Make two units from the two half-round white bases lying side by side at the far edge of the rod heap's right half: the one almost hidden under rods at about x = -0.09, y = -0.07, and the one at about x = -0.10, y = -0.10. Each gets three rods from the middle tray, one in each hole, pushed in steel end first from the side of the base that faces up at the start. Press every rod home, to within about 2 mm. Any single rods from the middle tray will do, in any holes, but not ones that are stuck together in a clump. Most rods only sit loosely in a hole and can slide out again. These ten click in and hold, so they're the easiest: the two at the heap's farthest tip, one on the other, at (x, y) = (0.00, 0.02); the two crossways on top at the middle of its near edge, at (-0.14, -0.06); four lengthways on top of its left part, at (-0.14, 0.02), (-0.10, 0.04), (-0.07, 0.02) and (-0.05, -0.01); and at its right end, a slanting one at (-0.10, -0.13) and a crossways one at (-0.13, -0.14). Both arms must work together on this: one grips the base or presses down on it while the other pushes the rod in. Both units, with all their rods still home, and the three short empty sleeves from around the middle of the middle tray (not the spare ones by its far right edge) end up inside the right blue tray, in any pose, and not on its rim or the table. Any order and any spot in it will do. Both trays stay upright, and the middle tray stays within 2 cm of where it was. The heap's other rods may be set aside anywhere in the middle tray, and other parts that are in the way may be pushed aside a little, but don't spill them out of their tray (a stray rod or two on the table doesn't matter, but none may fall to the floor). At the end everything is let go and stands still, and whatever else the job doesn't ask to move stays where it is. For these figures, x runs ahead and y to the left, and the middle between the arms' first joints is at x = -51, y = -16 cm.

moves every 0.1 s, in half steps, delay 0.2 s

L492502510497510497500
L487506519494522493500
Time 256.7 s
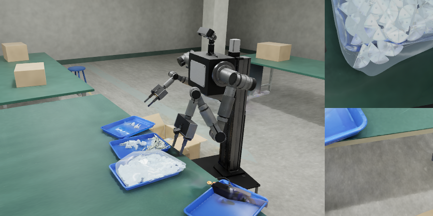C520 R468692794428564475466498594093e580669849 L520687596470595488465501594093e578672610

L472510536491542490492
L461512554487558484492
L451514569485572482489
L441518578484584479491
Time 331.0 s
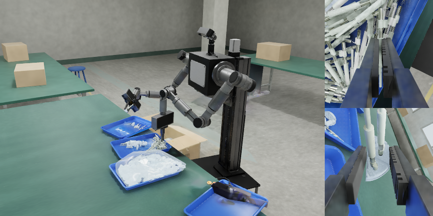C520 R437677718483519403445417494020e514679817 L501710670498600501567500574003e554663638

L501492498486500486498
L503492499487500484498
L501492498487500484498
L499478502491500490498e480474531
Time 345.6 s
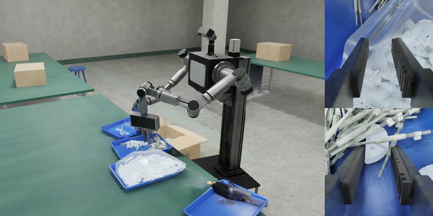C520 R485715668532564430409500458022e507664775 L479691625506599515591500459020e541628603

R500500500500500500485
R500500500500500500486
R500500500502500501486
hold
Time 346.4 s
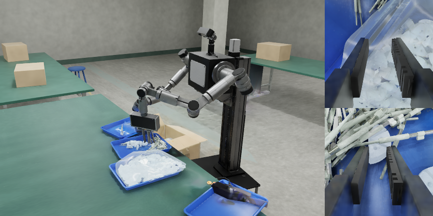C520 R486715668531565431409499459015e507665776 L479691625506599515591500459020e541628603

R504486506528502546490
R504486501532500552490
R501482503532498552490
R502482505535500549490
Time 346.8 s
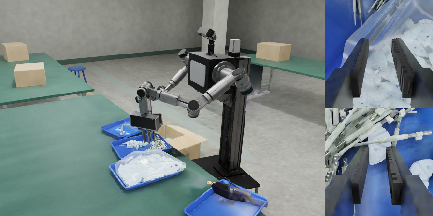C520 R485712670510582443411482458015e509665775 L479691625506599515591500459020e541628603

R500486504538500548488
R498486510532498542488
R496486518526498533490
R494490517519500524490e524492475
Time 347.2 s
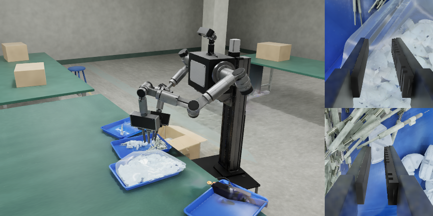C520 R486710672479592467421464450011e511660765 L479691625506599515591500459020e541628603

R494494515511500517491e524502487
R498496510505500508491
R497498508504500506491
R499498504
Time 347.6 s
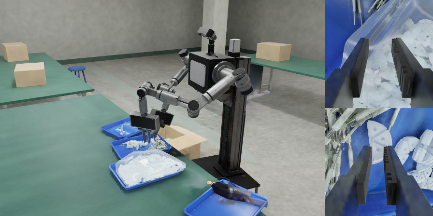C520 R485708675464591478428458445011e515657759 L479691625506599515591500459020e541628603

hold
hold
hold
R497504503492502493491
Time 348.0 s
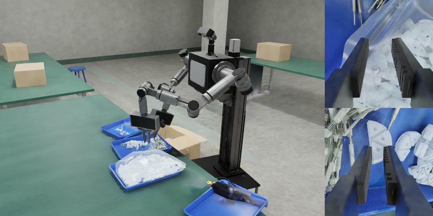C520 R485708676462590480428458445010e515658760 L479691625506599515591500459020e541628603

R496508505484502486491
R493510508481504482491
R492510510479504482491
R492508510478504479491
R490508509478506479491
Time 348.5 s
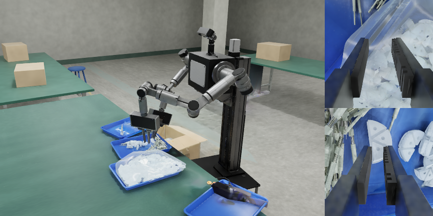C520 R484710677471591470423459451010e513662766 L479691625506599515591500459020e541628603

R490510509480506480491
R493510508480504478491
R493508508481504476491
R492510510481504476491
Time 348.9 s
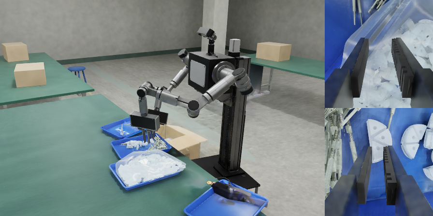C520 R483711679484588456415465460010e512669776 L479691625506599515591500459020e541628603

R490510509481504476491
R492508510482504474491
R492508510484504475491
R493508508484502475491
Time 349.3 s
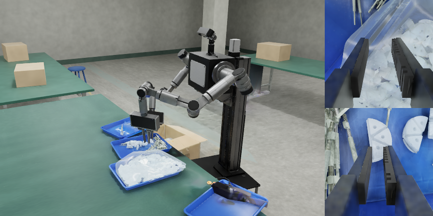C520 R481713680497583445409474466010e512672783 L479691625506599515591500459020e541628603

R494504504488502481491
R494504504490502486491
R497502503493500491495
R501502503498500495500
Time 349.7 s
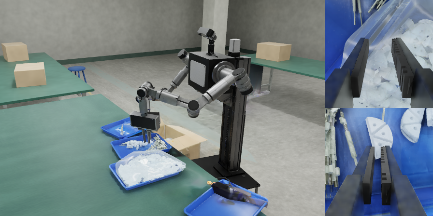C520 R479714682511575435405488471003e512673787 L479691625506599515591500459020e541628603

R500500500499500497526
R500500500500500500526
R500500500500500500518
R500500500500500500505
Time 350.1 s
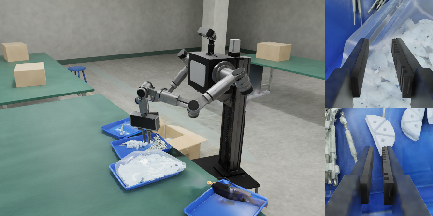C520 R479714682513573433405491471014e512674788 L479691625506599515591500459020e541628603

hold
hold
hold
hold
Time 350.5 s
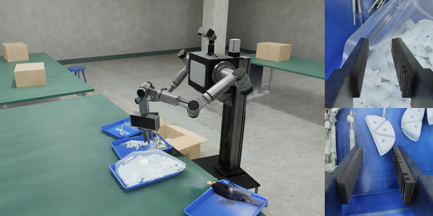C520 R479714682513573433405491471026e512673788 L479691625506599515591500459020e541628603

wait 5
R499498497499490497500
R500496496498480493500
R496496494497476490500
R494498493495474490500
R493498495495474490500
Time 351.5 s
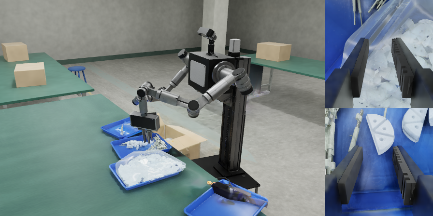C520 R479715682522572434408493462026e507670785 L479691625506599515591501459020e541628603

R493498495495474490500
R495498492495474490500
R496496488493476491500
R502496482496488494500
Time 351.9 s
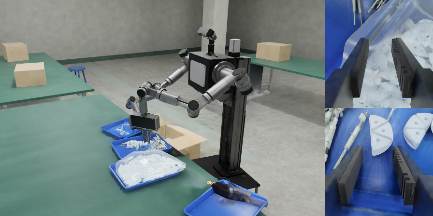C520 R478715681541567438417499444026e497658778 L479691625506599515591500459020e541628603

R510500478
R512500479
R509500480
R507500486
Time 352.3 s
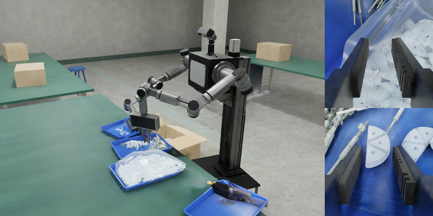C520 R479715677549564440422500437026e491644768 L479691625506599515591500459020e541628603

R507500492
R505502498
hold
hold
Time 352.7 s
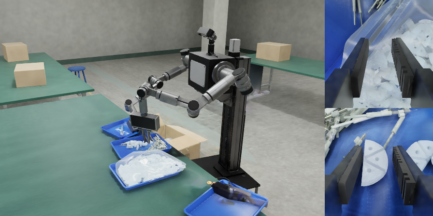C520 R481715674549564440422500437026e492642766 L479691625506599515591500459020e541628603

hold
R498502506
R494504511
R495504509e496496500
R498502506502498501500
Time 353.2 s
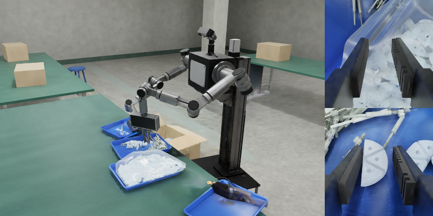C520 R480715675548564440422500437026e492643766 L479691625506599515591500459020e541628603

R499502504502498501474
R497500501500500500474e502506501
R500500500500500500482e505514504
R502500501502500501482
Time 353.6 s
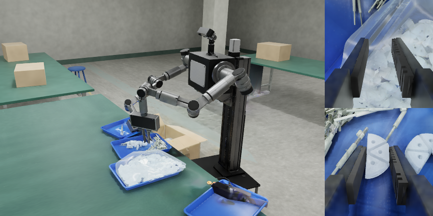C520 R480715676549564440422500437019e491641766 L479691625506599515591500459020e541628603

R500500500500500500482e499506508
hold
hold
R499484502
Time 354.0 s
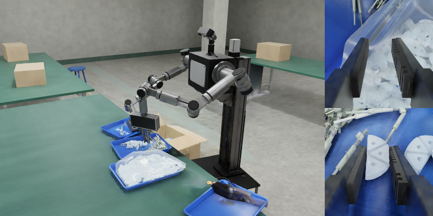C520 R480715676549563440422500437019e492642766 L479691625506599515591500459020e541628603

R499468504
R498470506
R496476505
R495482502
